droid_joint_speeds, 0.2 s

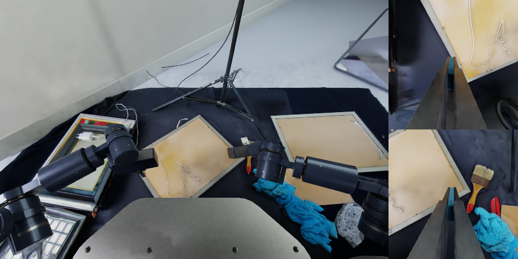R joints 138 -78 5 74 24 -60 -115, 581 -217 153, 47 9 -88, 18 -98 0, 0. L joints -112 -89 149 -85 -21 93 -70, 465 209 155, 0 -5 -100, 19 -98 5, 0. Torso joints 18. Base. Camera 152 -1 904, 59 -1 -81, 0 -100 1

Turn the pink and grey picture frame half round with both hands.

[0.12, -0.13, 0.32, 0.36, 0.38, -0.69, 0.35, 1.00, -0.18, 0.10, 0.02, -0.27, 0.17, 0.26, 0.53, 1.00, 0.000, 0.000, 0.000, 0.00]
